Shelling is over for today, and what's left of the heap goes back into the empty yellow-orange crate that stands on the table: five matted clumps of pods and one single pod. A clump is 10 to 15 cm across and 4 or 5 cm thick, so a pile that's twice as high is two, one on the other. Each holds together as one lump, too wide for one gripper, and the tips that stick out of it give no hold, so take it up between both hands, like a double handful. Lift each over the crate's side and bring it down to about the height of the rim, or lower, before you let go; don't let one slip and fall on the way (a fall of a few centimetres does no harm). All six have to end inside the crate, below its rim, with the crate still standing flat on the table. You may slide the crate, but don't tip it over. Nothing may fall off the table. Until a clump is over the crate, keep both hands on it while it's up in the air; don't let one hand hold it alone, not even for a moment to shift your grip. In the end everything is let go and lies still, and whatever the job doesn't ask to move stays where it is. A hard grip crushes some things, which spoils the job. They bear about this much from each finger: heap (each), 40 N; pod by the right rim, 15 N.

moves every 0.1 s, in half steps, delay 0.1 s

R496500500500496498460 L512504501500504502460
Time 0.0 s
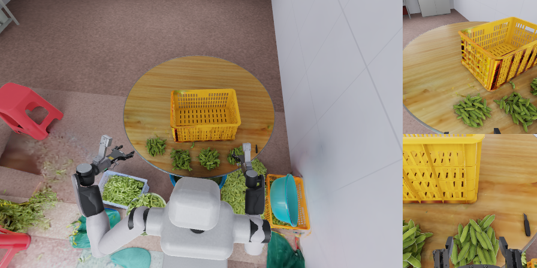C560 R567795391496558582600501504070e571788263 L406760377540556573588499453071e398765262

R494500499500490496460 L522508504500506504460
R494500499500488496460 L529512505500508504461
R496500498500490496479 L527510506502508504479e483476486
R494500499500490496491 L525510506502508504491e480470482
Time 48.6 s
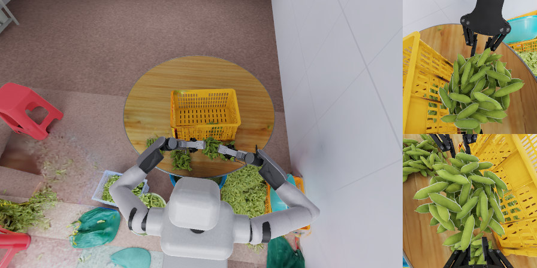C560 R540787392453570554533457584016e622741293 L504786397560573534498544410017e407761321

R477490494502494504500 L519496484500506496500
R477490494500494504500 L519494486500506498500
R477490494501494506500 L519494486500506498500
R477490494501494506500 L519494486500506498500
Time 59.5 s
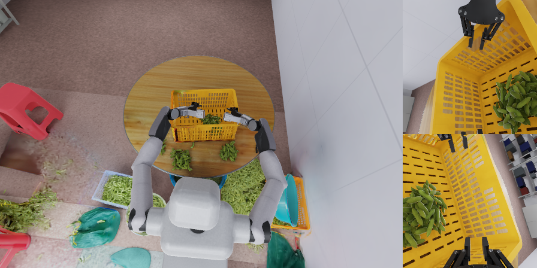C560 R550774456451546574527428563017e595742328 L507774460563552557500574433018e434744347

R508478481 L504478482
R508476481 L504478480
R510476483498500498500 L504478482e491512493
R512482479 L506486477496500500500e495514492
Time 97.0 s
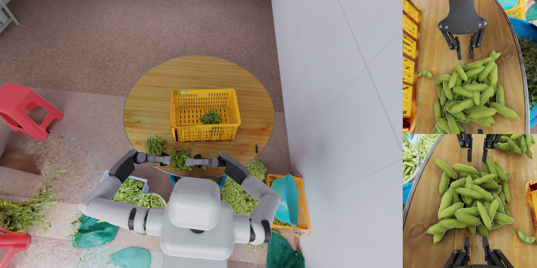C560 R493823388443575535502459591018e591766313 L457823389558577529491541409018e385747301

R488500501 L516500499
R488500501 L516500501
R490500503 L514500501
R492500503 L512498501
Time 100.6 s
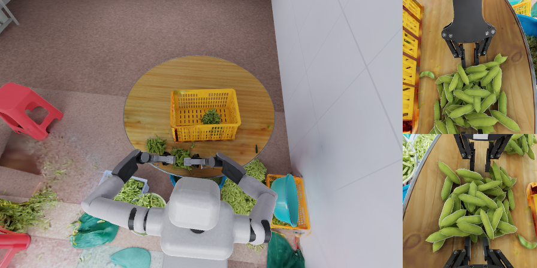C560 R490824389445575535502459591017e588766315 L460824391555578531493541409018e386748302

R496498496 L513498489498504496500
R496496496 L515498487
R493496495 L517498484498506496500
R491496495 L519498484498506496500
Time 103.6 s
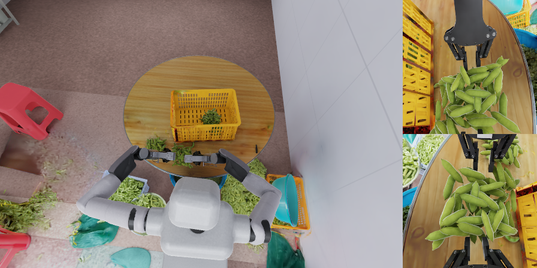C560 R493810388445576534502460592018e593762316 L463808390557576531493542410018e383743301

R492462503 L523472488
R494462503504500504500 L523472488
R494458503 L525470486500506498500
R494456503 L525466486
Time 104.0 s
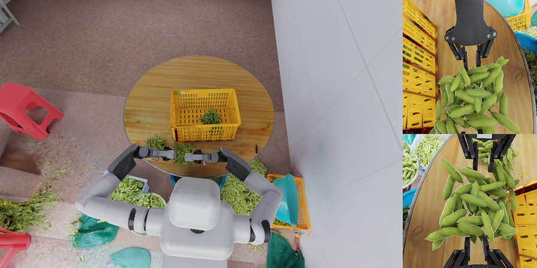C560 R494805388445576535503460591018e594760317 L464803391556576531493543410018e383741302

R494456503504498504500 L525466486500506496500
R496454502504498504500 L525466486500506496500
R496456502 L525466486498506498500e502506500
R494462503 L523472486498506498500e504508500
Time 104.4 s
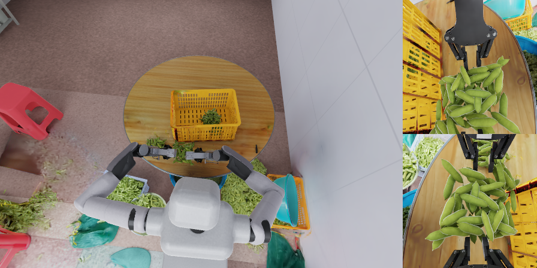C560 R494799388444575535503459591018e595758317 L465797391556577532492543410018e382740302

R496462502 L525474486500504496500
R496460502504498502500 L525474484498504496500
R496456504506498501500 L525470484498506496500
R496456502506498503500 L525468486500506496500
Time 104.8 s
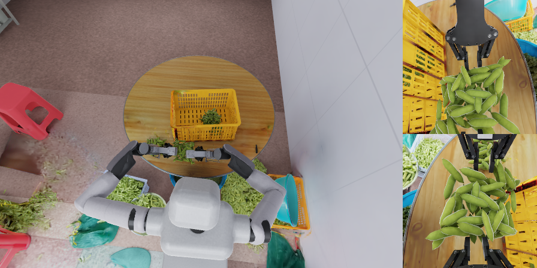C560 R496794388445575536502458591018e597756318 L466792391556576533493544410018e382740302

R496456502 L525468484500506498500
R496456500 L525468484498506498500
R496462502 L523472484498506496500
R492474503 L521484484498506496500
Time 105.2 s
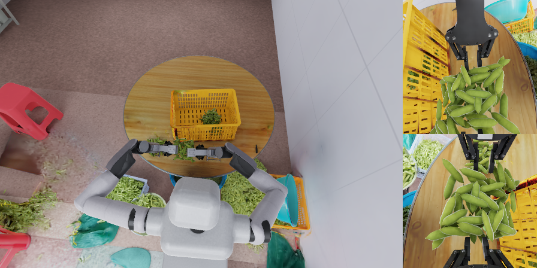C560 R497788389444575537503457590018e598754318 L467787392556576534493545411018e382739302

R492484501 L518496482498506498500
R492486501 L518498482498506498500
R490486501 L518498482498508496500
R490486501 L518498482498506496500
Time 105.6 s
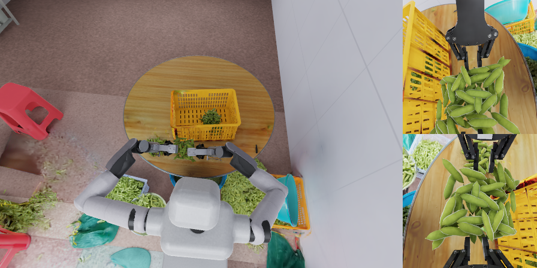C560 R497788389444575537503457590018e598754319 L467786391556575534493545411018e382739303

R490486501 L518500482496506498500
R490486501 L518500482496506498500
R490486501 L519500484498506496500
R490486501 L519500484498506496500
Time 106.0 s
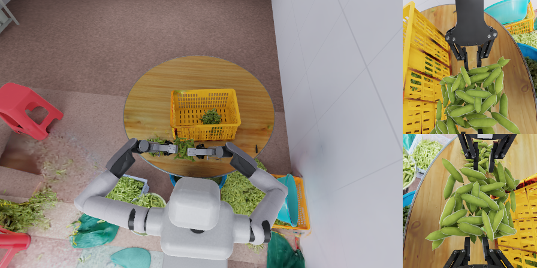C560 R497788389444575537503458590018e598754319 L467786391556576533493545411018e382739303

R490486501 L519500484498506496500
R490486501 L519500484498506496500
R490486501 L519500484498506496500
R490486501 L519500484498506496500
R493476507 L521488488498506498500
R497466510504500502500 L526478494
R499460514 L528472497500506496500
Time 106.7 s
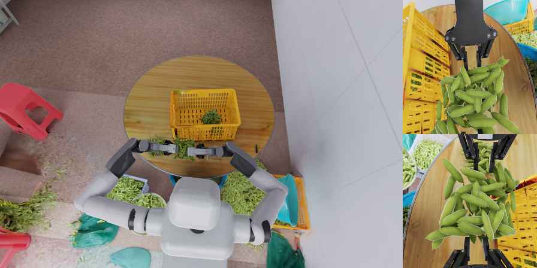C560 R498786389445575537503457590018e598753319 L468784392556576533492545411018e383739304

R499460514506498501500 L530474497500506496500
R499460514506498503500 L528474495500506496500
R499460514504498504500 L530472495500506498500
R497460514 L530472495500506498500
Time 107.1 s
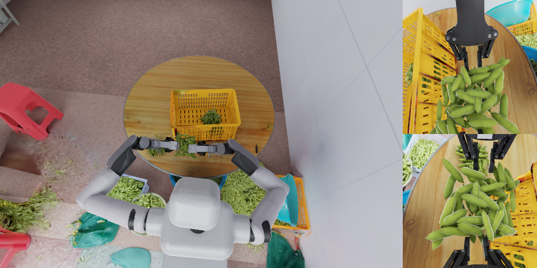C560 R499781392445574538503456590018e598751320 L469779395556575535493546412018e384740306

R497464514506498501500 L528476495500506496500
R497466514506498501500 L528478495498508496500
R497464516506498503500 L530478499500508498500
R500462518506498503500 L530476501502506498500
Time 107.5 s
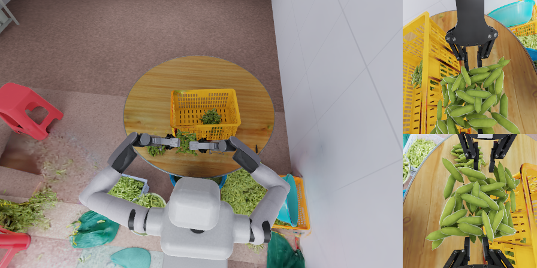C560 R501776395445574540503454589018e599748322 L471774398556574536493548413018e386741309

R497464516506498501500 L530478497500506496500
R497464516506498501500 L530478499500508496500
R497464516506498503500 L530478499500508498500
R497464516506498503500 L530478499500506498500e508490523
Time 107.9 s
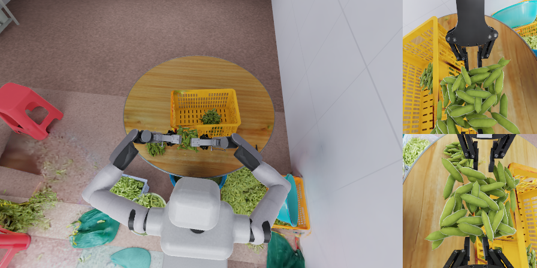C560 R503772398445573542504452588018e599746323 L473769401557573538493550414018e387741313

R495468514504498502500 L530482497500506498500e506488520
R494470519506496501500 L528486501502508498500
R494474525508496503500 L527490510502506498500
R494476525510498503500 L529492511504506498500
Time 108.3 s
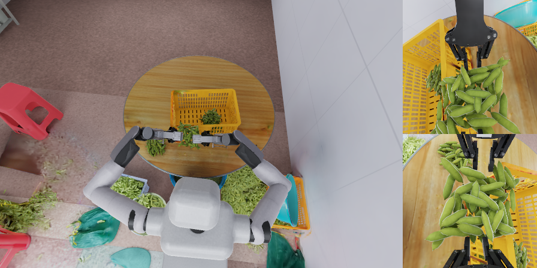C560 R505768402445572543503450587018e599744324 L475766405557572539493552415018e389740316

R494476527510498503500 L527492510504506498500
R492474527508498501500 L527492512504508498500
R495474529508498501500 L529490513504508498500
R492476527510496503500 L529492511504506498500e510494519
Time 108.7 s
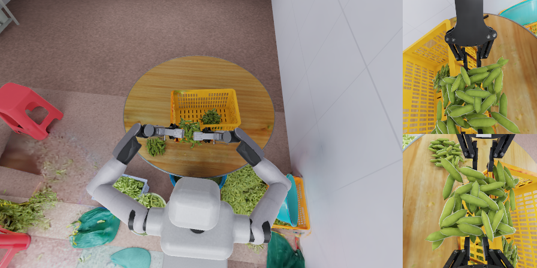C560 R506766408446570546503447584018e598744325 L476764410557571542492556417018e391740319

R492478521508498503500 L527494506504506498500e507490515
R492480521508498503500 L525496508504506498500
R490480527510496501500 L525496512504506498500
R493482529510498501500 L528498516504506498500
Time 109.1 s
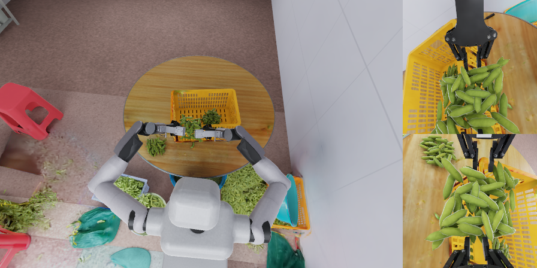C560 R507765413446568549503443582018e598743325 L478763415557569545492559419018e393740322

R493482529508498503500 L528498516504506498500
R492482527508496503500 L528498516504506498500
R492480527510498501500 L528496516506506497500
R490480527510498501500 L528496516506506499500
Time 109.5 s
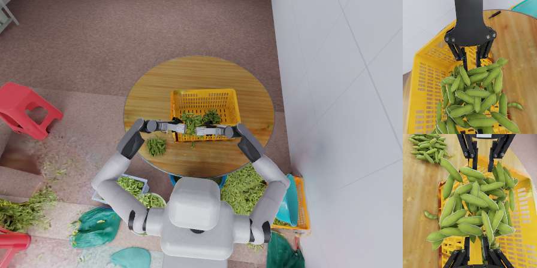C560 R509764419446566553503439579018e597743326 L479762421557566548493562422018e395740325

R490484523508496503500 L525498512504506500500
R490484523506498503500 L527498514504506498500
R490484525506498501500 L528500516504506498500
R490482527508496501500 L526498518
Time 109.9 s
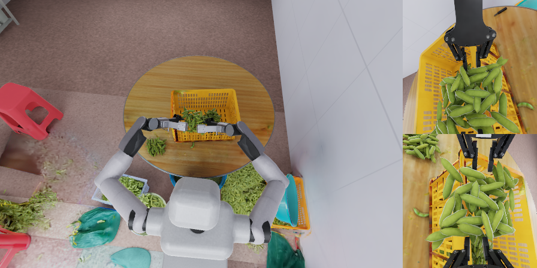C560 R510764424446564555503436577018e595742328 L480762426557565550492565425018e398741328

R490484527508496503500 L528498516502504498500
R492484527506498503500 L528500516504504498500
R492484527506498501500 L528500518504506498500
R491482529508498501500 L526498518502506500500
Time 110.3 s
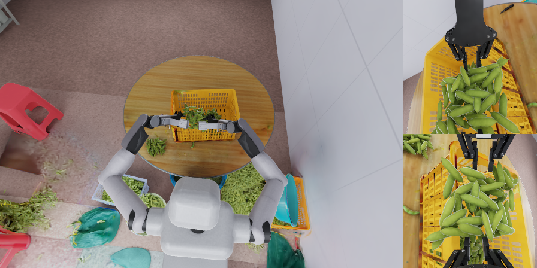C560 R512764430446562557503434575018e594742329 L482761432558563552492567426018e401741331

R490484525506498501500 L525498514502506500500
R490488523506498501500 L527500514502506498500
R490488525506496501500 L528504518
R490490525504496504500 L528504518502504500500
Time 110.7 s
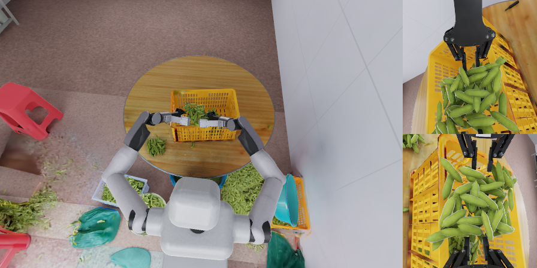C560 R513764435446561558502432573018e591741331 L483762437558562553492568428018e404741334

R490488527504498504500 L526502518
R490488527 L528502518502506498500
R490488527506498501500 L528502520504506498500
R490490527506496501500 L526502520
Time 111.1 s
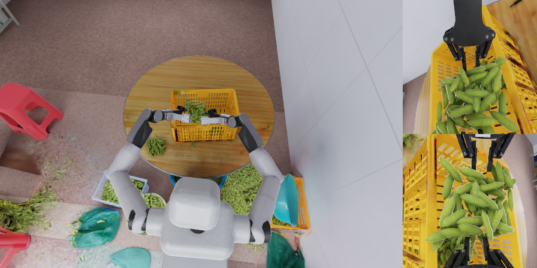C560 R515764441446560560503431572018e589740333 L485762443558561554492570429018e408741337

R488490523504496502500 L525502514
R488494521 L525508512
R488502519 L523516512502504500500
R486506517 L523520512
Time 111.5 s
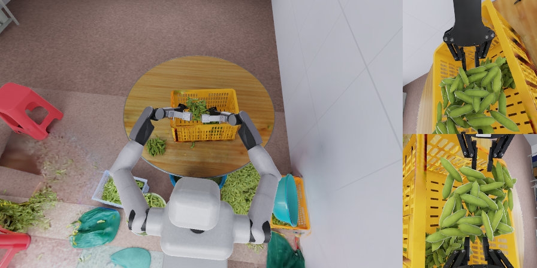C560 R516766446446559560502430571018e586739334 L486764447558561555492571430018e412740340

R486508517504498502500 L523520512
R486506519504498504500 L523520512
R486508519 L523520512
R486510519 L523520512502504498500
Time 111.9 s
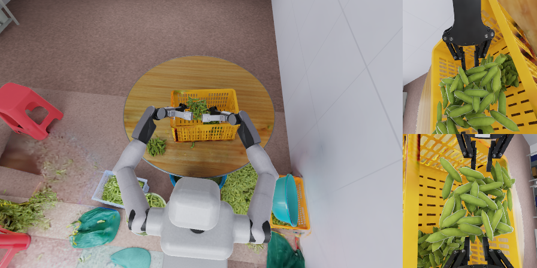C560 R517770450446558561503429571018e583739336 L487769451558561555492571430018e415741341

R485504515 L523514510
R483506512 L520518504
R483508512 L520524504
R483512512 L520528504
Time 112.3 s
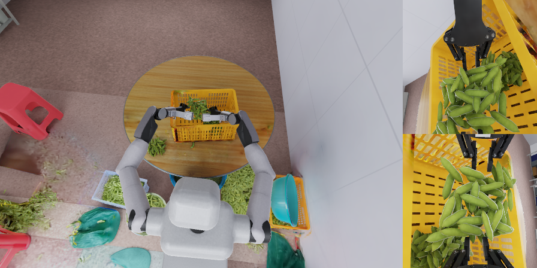C560 R517774453446558561503429571018e579739337 L487772455558560556492572431018e418742343

R483514510 L520528504
R483514510 L518528502
R483514510 L518528502
R483516512 L520530504
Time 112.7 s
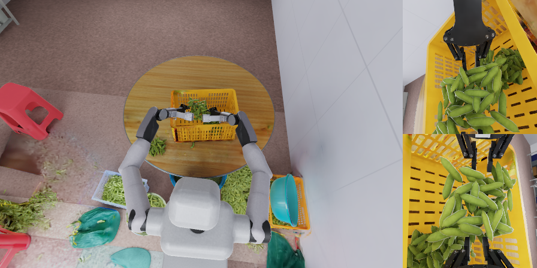C560 R517780455446558561503429571018e576739338 L487778457558560555492572431018e421742344

R483512510 L520526502
R482500506 L518512498
R480490502 L518502494
R494486501 L507498493
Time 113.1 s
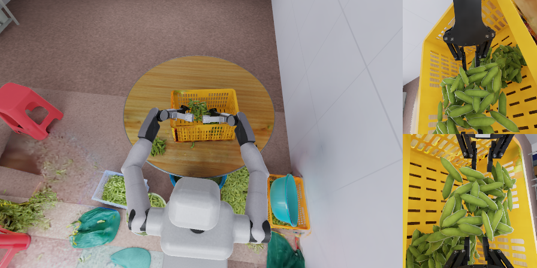C560 R518783456446559560503430571018e573739339 L488781458558560555492572431018e423743344

R506484499 L495498494
R516486501 L486498495
R526492502 L474500498
R528498501 L474502500
